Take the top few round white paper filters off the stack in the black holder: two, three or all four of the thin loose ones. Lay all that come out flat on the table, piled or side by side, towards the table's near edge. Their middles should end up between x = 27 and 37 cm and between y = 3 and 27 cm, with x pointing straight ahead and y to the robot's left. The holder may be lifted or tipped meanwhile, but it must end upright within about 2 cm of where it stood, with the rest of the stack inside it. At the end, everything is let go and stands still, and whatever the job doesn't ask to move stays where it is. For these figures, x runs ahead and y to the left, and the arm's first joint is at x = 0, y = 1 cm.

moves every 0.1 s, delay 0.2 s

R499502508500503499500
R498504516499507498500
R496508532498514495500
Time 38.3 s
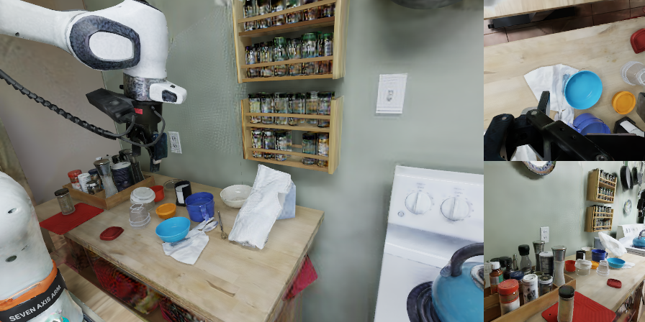C520 R433552400475596509430476567087e357474319

R494511546497519493500
R492516560496525491500
R491520569495530490500
R491523575495533489500
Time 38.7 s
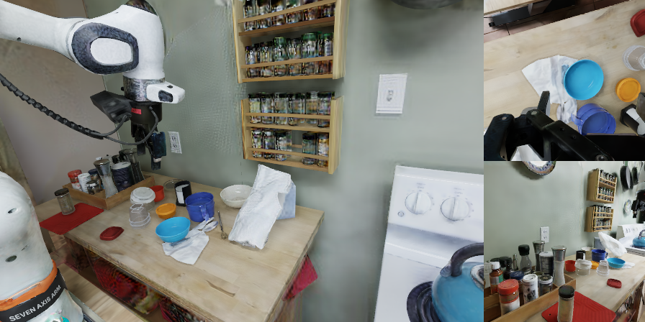C520 R432554411483598511441481578087e357473322

R491525577494534488500
R492527577494535488500
R493527577495535488500
R497528577495535488500
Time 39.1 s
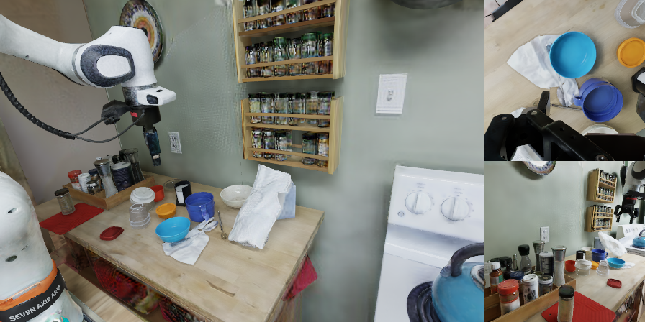C520 R429561433500600509468492594087e359469334

R500528576494536487500
R501530577494536487500
R501532579494535487500
R500536580494535487500
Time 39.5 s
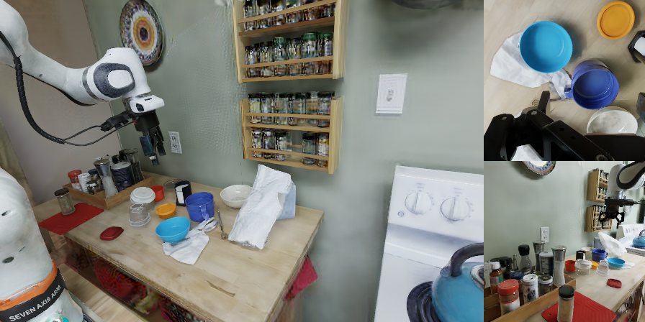C520 R426569453517599500502500600087e367466352

R500539580494535487500
R499541574493534488500
R500542570493533488500
R500541562494530489500
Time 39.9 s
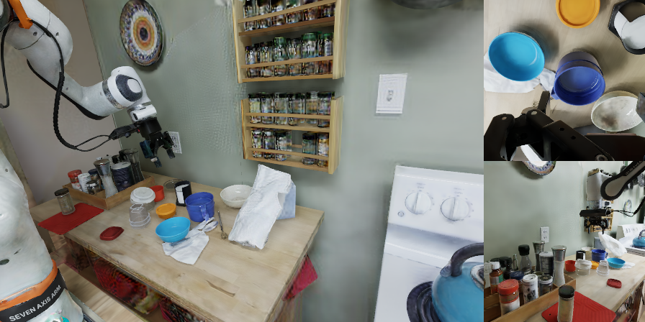C520 R424579473532594487534501594087e383468374

R499540555493527489500
R500534544493523490500
R501529536494519491500
R502521527495515492500
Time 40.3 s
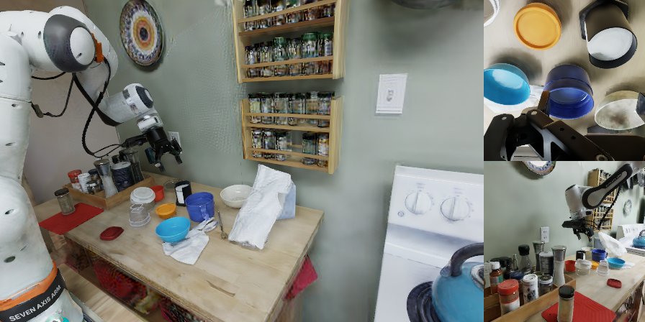C520 R423591488536589473558501582087e398480396

R503514521496511493500
R503505514497507495500
R503500509498504497500
R503496505498503498500
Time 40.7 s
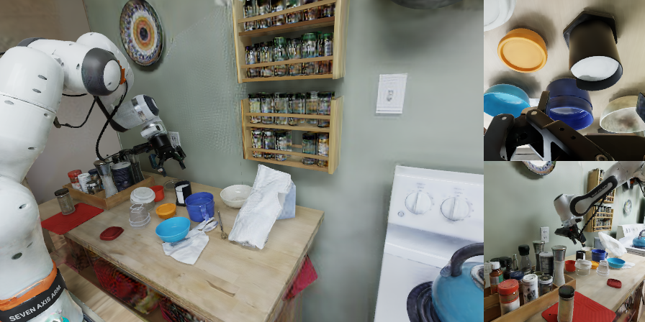C520 R423599494537586466567500574087e401490407

R504494502498502498500
R503495501498502498500
R502496500498501498500
R501498501
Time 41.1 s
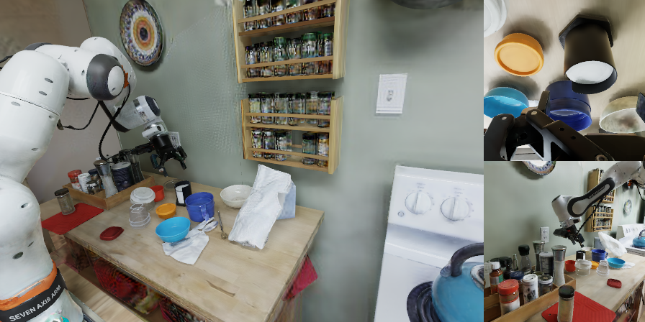C520 R423598495537586465568501573087e401492409

hold
hold
hold
hold
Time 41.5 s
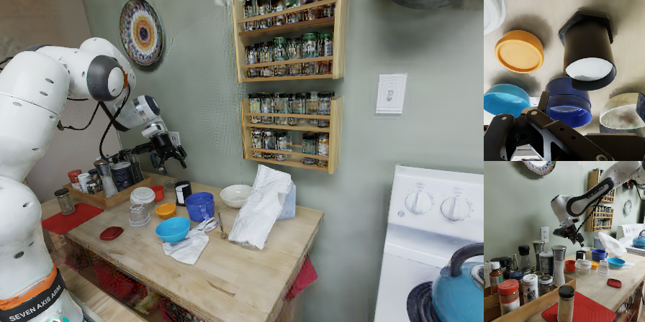C520 R423598495538585463569501573087e401493410

hold
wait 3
R502503499498501498500
R505506498497501496500
R507512498494502493500
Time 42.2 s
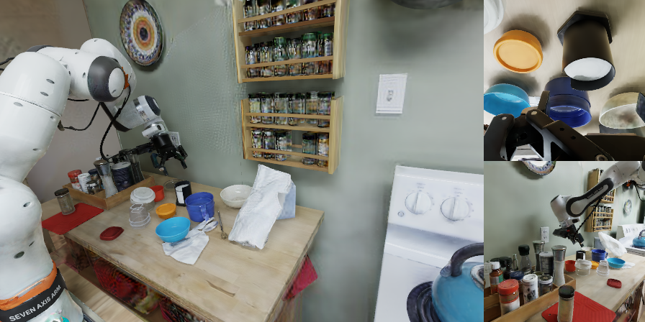C520 R424598495539584463569501573087e400494411

R509518498492502492500
R509522498491502491500
R509524498491503492500
R508523498492503493500
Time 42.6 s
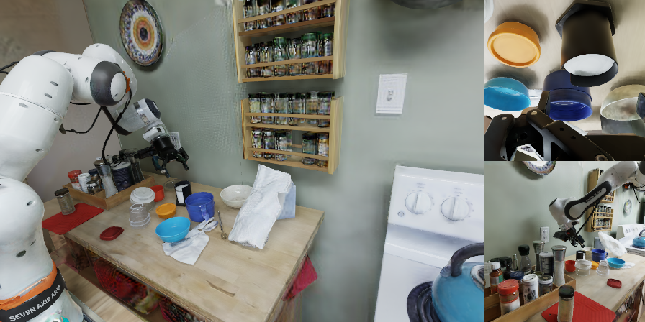C520 R426601493545578456570500572087e399497414

R507521498493502494500
R506517499495501495500
R504515498496501496500
R502511498497501497500
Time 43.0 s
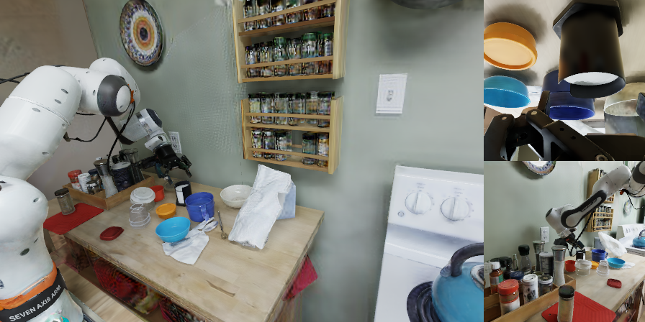C520 R429608491549571449571500570087e398504420

R502508498e492506505
R501505500e492503503
R500503500
R496503501
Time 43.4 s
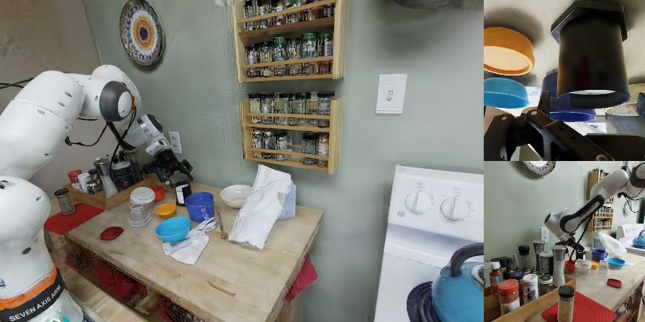C520 R430610490552567447572499570087e397507422

R496503501501501503500
R496503501501501503500
R497503500501501503500
R497503501
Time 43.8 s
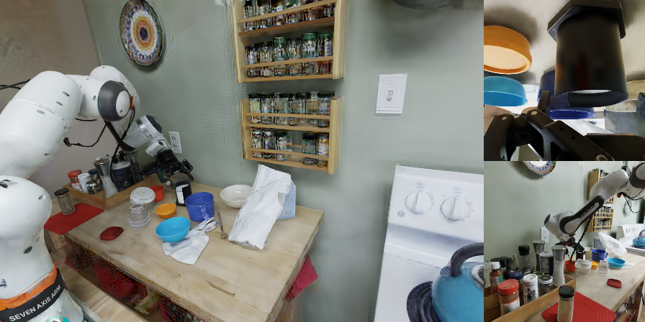C520 R430610491553567447572499570087e396507422

R498503501
R499502502
hold
hold
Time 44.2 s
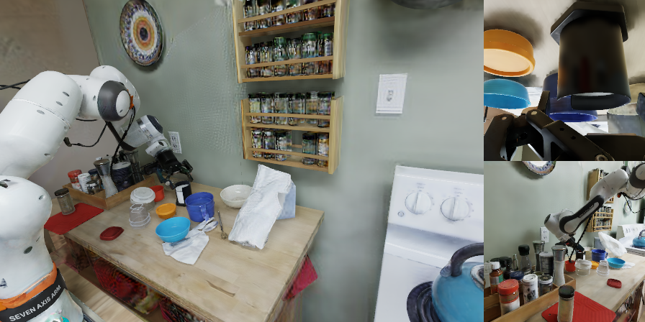C520 R429611491551568447573500569087e396508422

hold
hold
hold
R500499499499500500460
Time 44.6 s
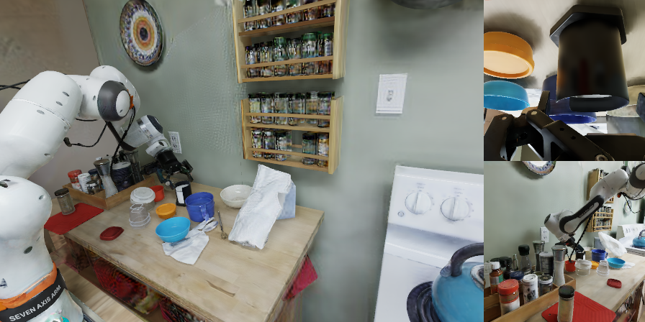C520 R429611491551568447572500569087e396508422

R500499499500500500460
R500499499500500500460
R500499499500500500460
R500499499500500500460
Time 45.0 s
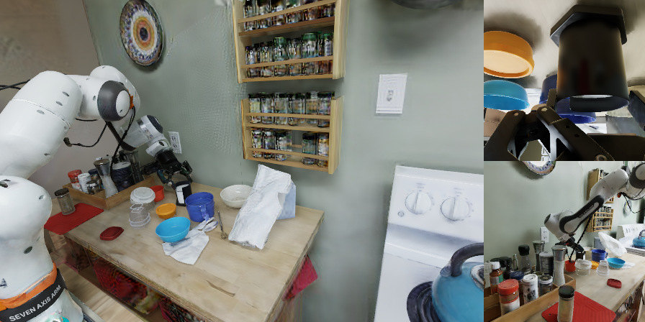C520 R429611491551568447572500569069e396508422

R500499499500500500460
R500499499500500500460
hold
hold
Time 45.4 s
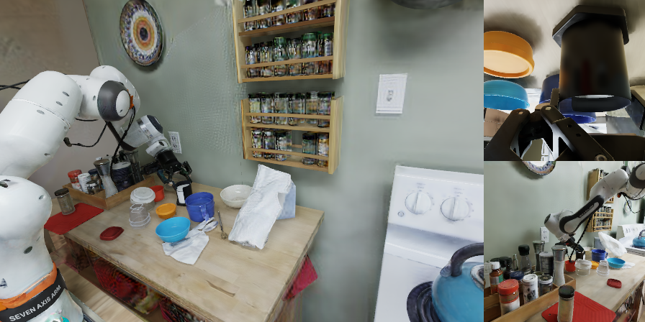C520 R429611491551568447572500570069e395507422

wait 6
R500491500500498500490
R500484500500496500490
R501469501500492500490
R501457501500489500490
R501445500500482500490
R501438500501476499490
R499444492502471503490
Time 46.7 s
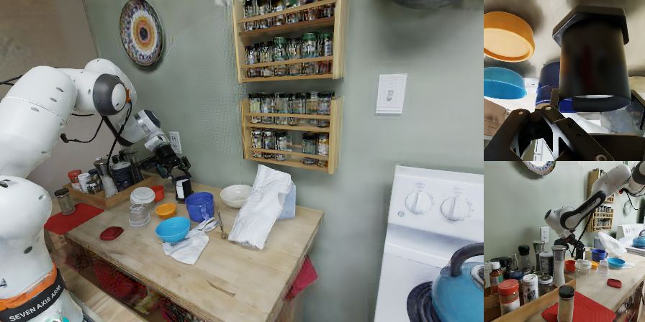C520 R429601492554569451566502575069e394500417

R498453483504468506490
R497468472505467511490e488433423
R496478463505468514490
R493487455503469516490
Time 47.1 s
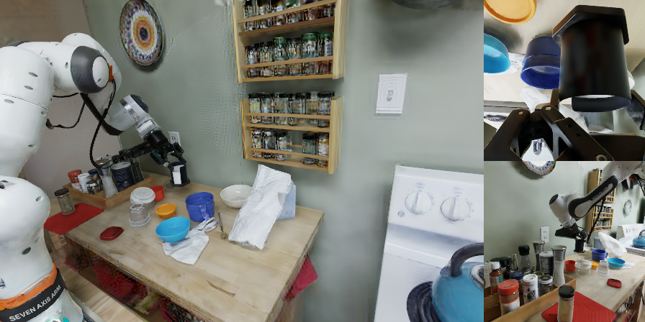C520 R428587492560575471542502591069e391485404

R489492451501470518490
R487494451499470518490
R485495452498470518490
R484495455497470518490
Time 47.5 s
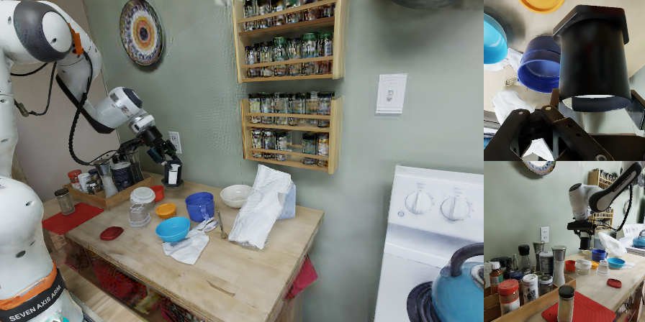C520 R425585481549587489512505599069e387471384

R484495457496470518490
R486495458496470517490
R487496460496470517490
R487498460495470517490
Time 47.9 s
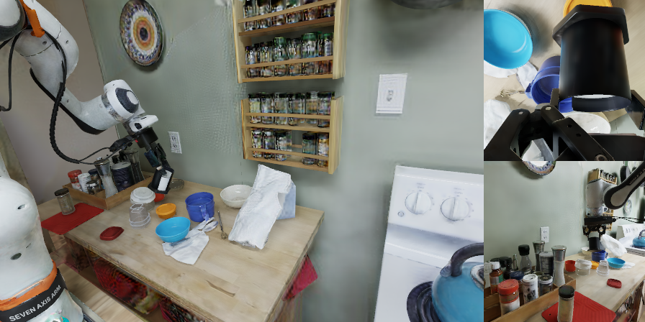C520 R420585468530595497482509598069e380466368

R485500461494470517490
R483502462494470517490
R481505461492470518490
R480508458489470517490
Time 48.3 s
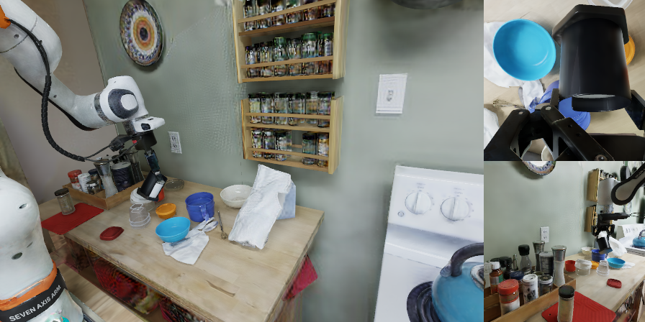C520 R417586456512599498453507588069e375464358

R480510456488470517490
R479514456486471516490
R480517455485471516490
R480522455483472515490
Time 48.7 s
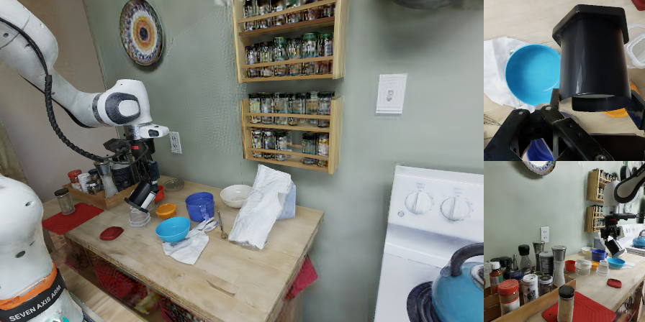C520 R412590442496599489429505570069e376464354

R480527455481473514490
R481532456479474513490
R484536457477474512490
R488539461475476511490
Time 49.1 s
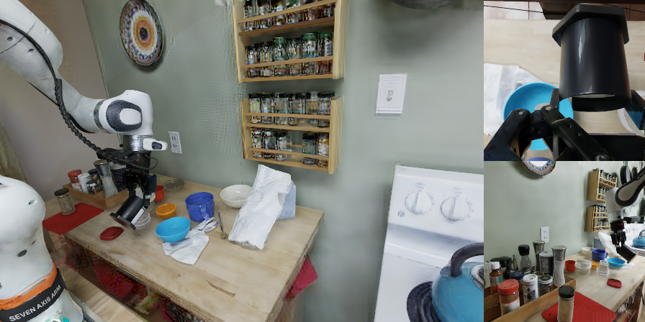C520 R406598427486595472412502548069e378464357

R491541464472478511490
R496540478469484510490
R501537493465489510490
R505531507463493509490
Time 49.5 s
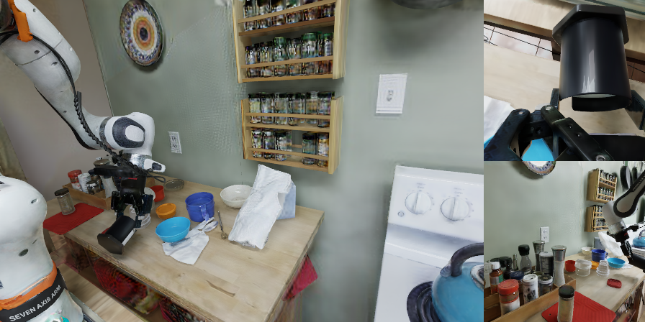C520 R400609413483584448404499529069e384467371

R508527516461495509490
R508520518471496505490
R508515516480497502490
R508508512488497499490
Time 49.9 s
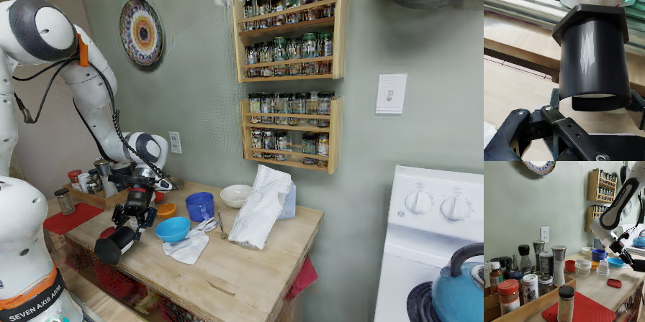C520 R400616412478562425403496526069e394476391

R507499509492497497490
R507494507495497496490
R506493506495497496490
R504496505496498497490
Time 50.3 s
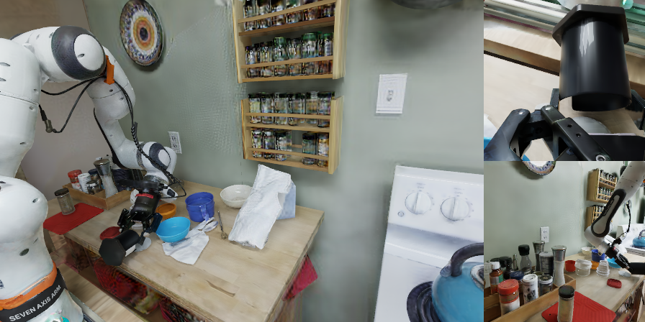C520 R401619414477556420403496525068e398483401

R501499503497499498490
R500503501
R500503499
R500502498
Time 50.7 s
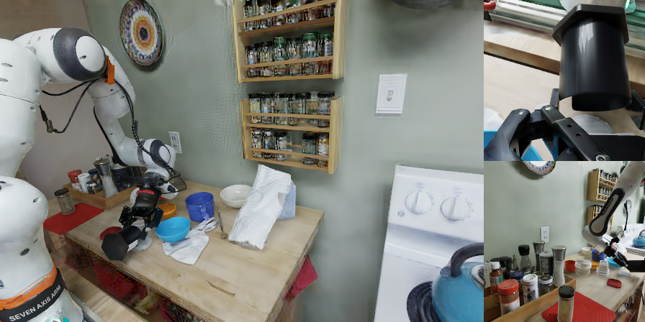C520 R402618416480554418403500524068e398484402

hold
hold
hold
hold
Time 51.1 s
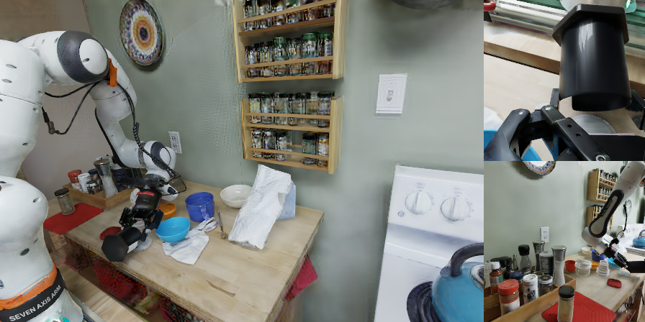C520 R402619415480554418403500524068e398485403

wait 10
R499501499
R499501499
hold
hold
hold
hold
hold
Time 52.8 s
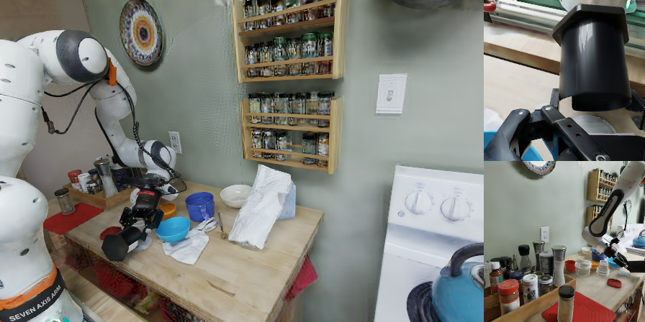C520 R402618415480554418403500524068e398484402

R498498495504500500490
R497495490507500499490
R497488488515500497490
R497482489522500495490
R499472497528502492490
R500464505533504491490
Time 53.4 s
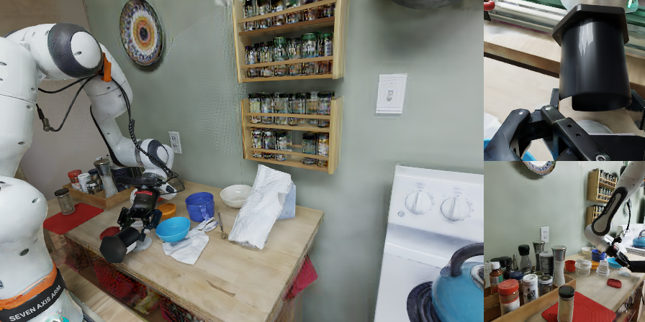C520 R402617413481560423403500524068e395479395

R504459517533509489490
R507458527532513487490
R510459536529517487490
R512462542527521486490
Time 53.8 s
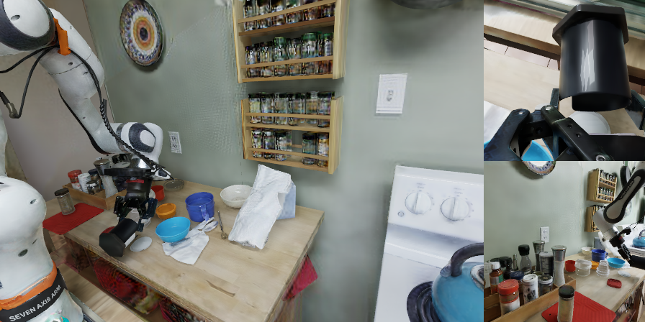C520 R403606417484582445405502530068e386468375

R513465546524523487490
R515468549523525487490
R515472550521526486490
R516475550519527485490
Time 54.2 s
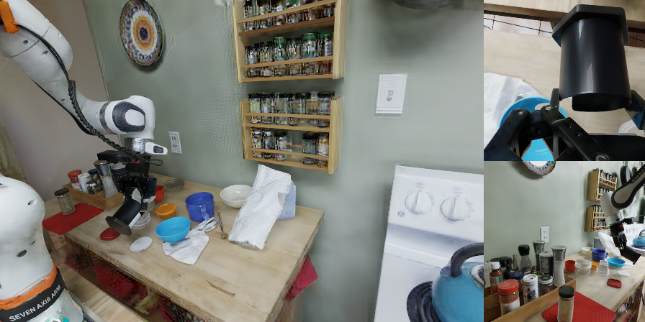C520 R407595430488594469413505549068e378464358

R515480549517528484490
R514483549516528484490
R515486549514528482490
R517488548512528481490
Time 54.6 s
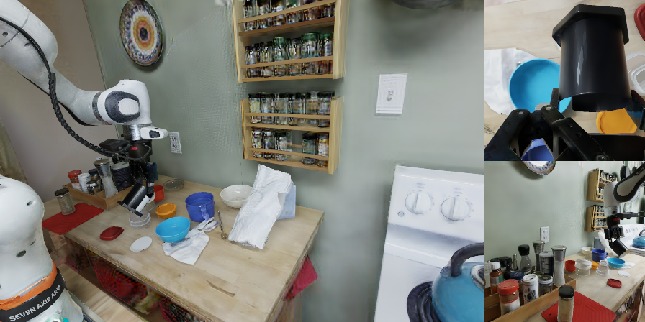C520 R411588443498599489430506571068e375464353

R518490548511529481490
R517492550510529481490
R517496551510529481490
R516499553509528481490
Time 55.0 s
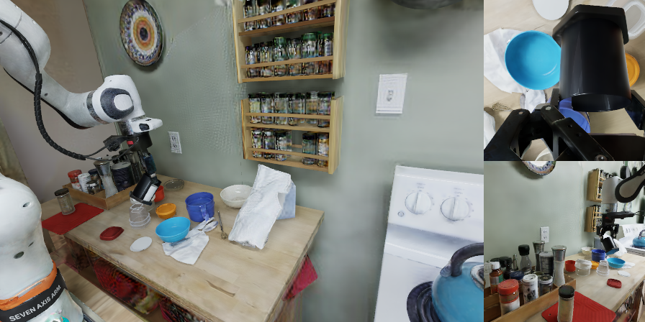C520 R416584454517598498455510589068e373464355

R516502554509528482490
R515503555508528483490
R515504554507529483490
R515504554506530483490
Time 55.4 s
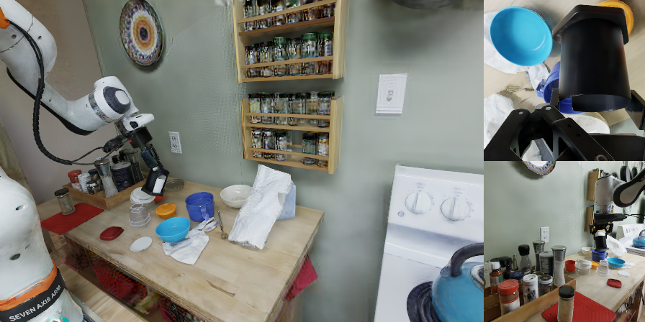C520 R420582465538592498483508598068e376465364

R514505554504530482490
R513507554503529482490
R511512553501529482490
R509516551499528482490
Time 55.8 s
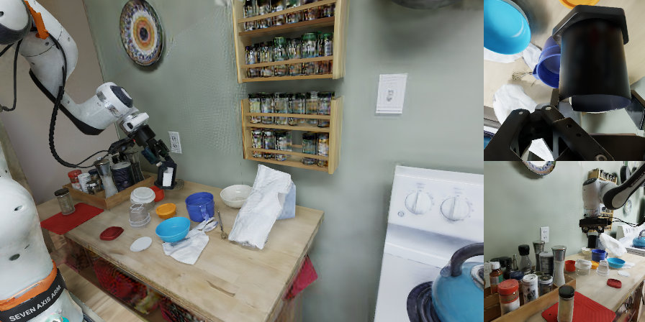C520 R426581475555583489514504599068e383469378

R507525546497528485490
R506532541496528487490
R505542533496527492490
R504548526497525495490
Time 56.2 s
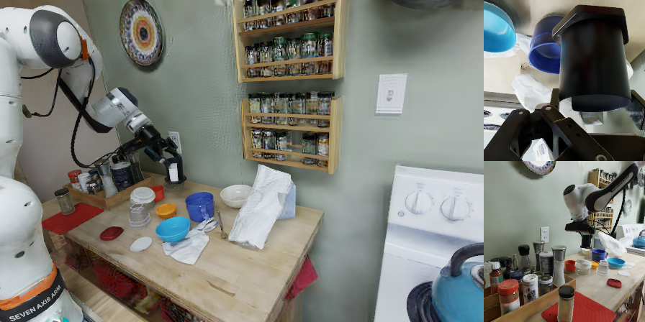C520 R428582484563572472541500591068e391479396

R502553520498522497490
R499554514498520499490
R496551511499517500490
R494548509499514500490
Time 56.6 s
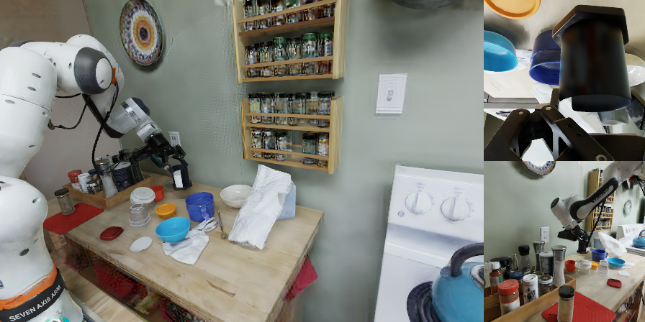C520 R430594488559568457560499580068e395492411

R493541508499512500490
R493537507499510500490
R493530507499507500490e490528520
R494526506499506500490e489524517
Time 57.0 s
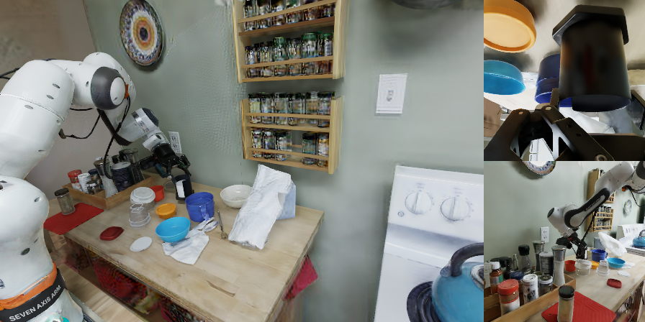C520 R430605489554569451568499573068e396500417

R494519506499504500490
R494515507
R494512507
R495511506
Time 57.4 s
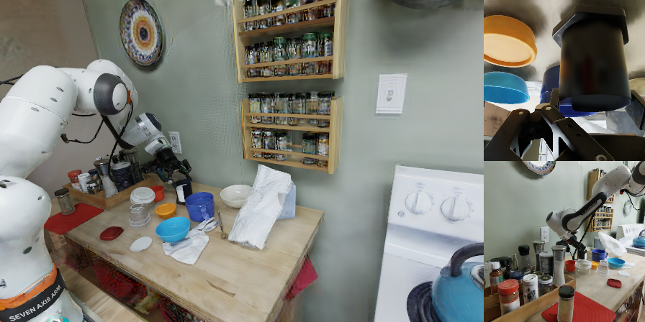C520 R430608489552568448571500570068e396504420

R495512505
R496511504
R497509503
R499505502
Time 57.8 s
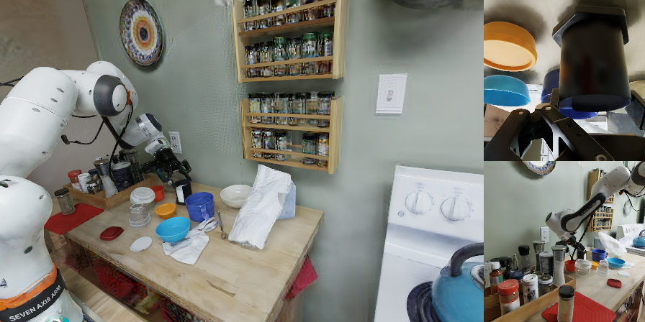C520 R429610490551568448572500570068e395505421

hold
hold
hold
hold
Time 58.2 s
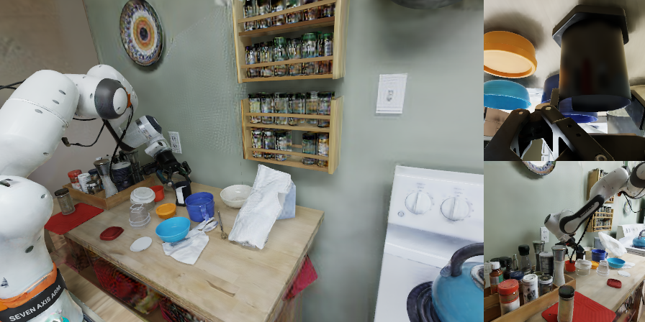C520 R429611490551568447572500569068e394507422

hold
R500500499500500500519
R500500499500500500519
R500496499500500501519
R500493500501500501512
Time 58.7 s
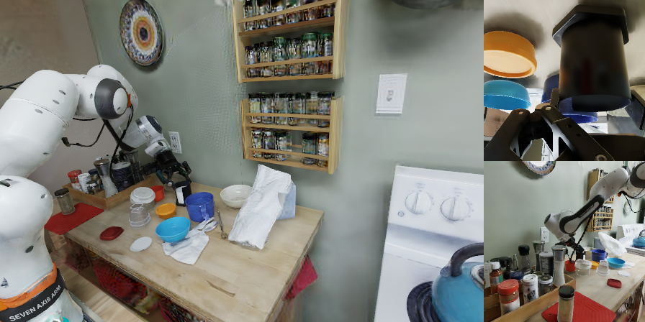C520 R429611490551568447572500569074e394507422

R499485501502500503500
R497478502503499504500
R495470503506498507500
R493464504508497510500
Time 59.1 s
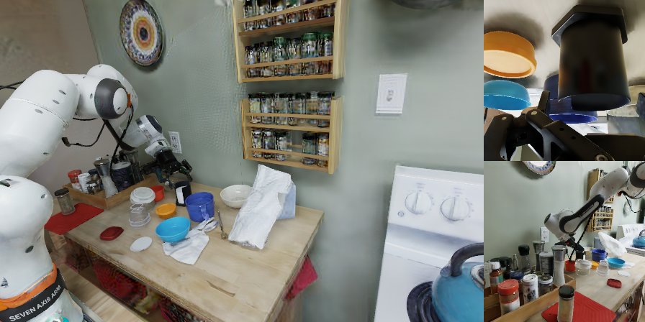C520 R429610491550569448573499569087e394505421

R492463505511496512500e502456469
R492463503513495514500e502453464
R493470499511495512500
R495477495509495509500
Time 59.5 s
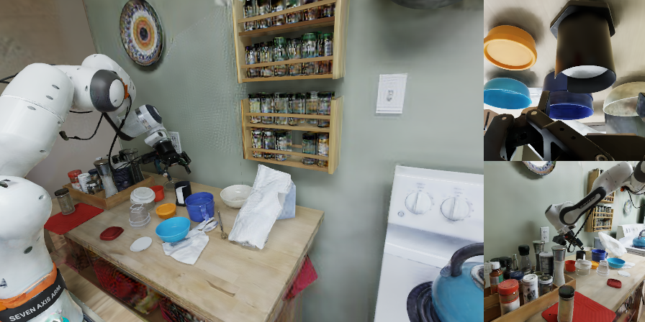C520 R426601495543578455572500569087e395499417

R496487492505496506500
R496495492503496504500
R497499492502496502500
R497500494501496502500
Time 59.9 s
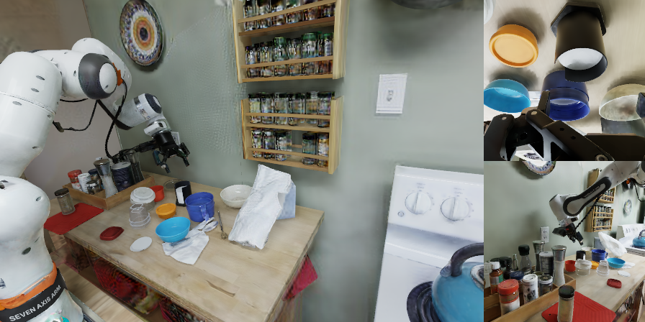C520 R426595496538584461572500570087e395493412

R498498494501497502500
R498497495501497501500
R499496495
R499496496
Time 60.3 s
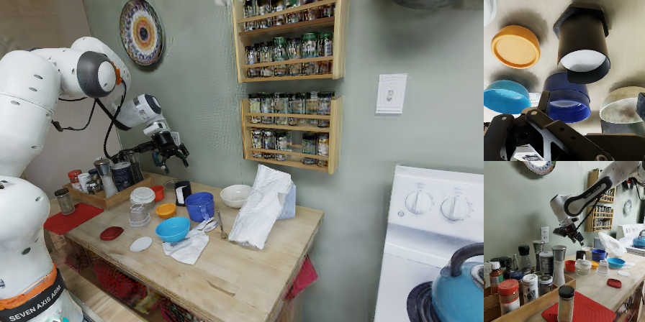C520 R425596495538584462570500571087e395491411

R500498497
hold
hold
R501502501
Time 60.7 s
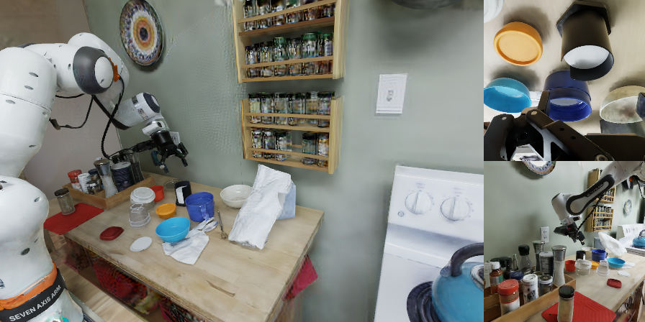C520 R425594494538585463569500572087e395490409

R501501502
R501501502
R501501502
R501501502
R501501502
R501501502
R501501502
R501501503
R501501502
R501501502
R501501502
R500500502
R500500502
hold
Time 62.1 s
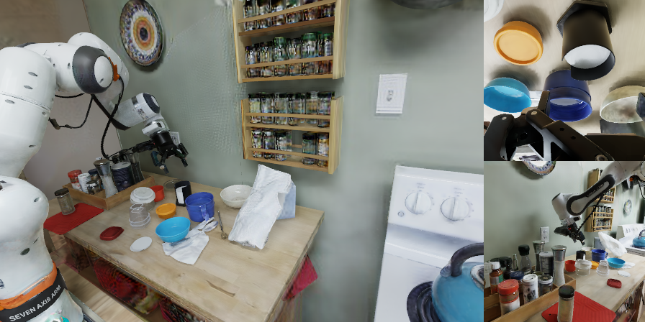C520 R425595494538585463569500572087e395489409

hold
hold
hold
hold
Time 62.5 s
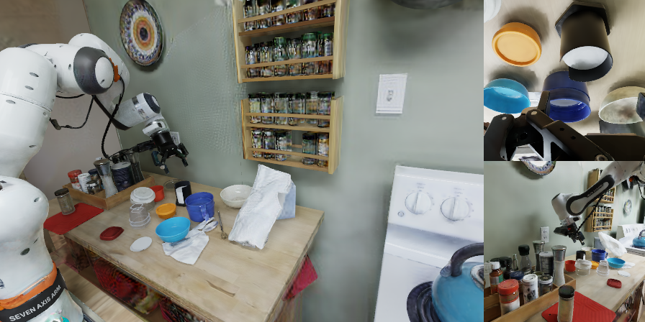C520 R425595494538585463569500572087e395490409

done
